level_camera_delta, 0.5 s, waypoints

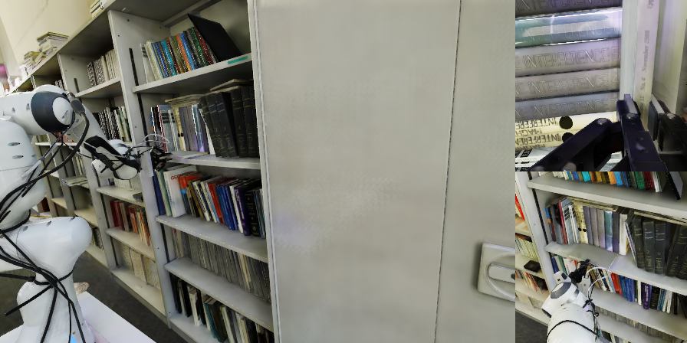R -460 162 1267, 65 -1 76, 0 100 1, 13. Camera 611, -2 21 98, 100 8 0

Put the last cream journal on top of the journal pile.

R462290485511496488487
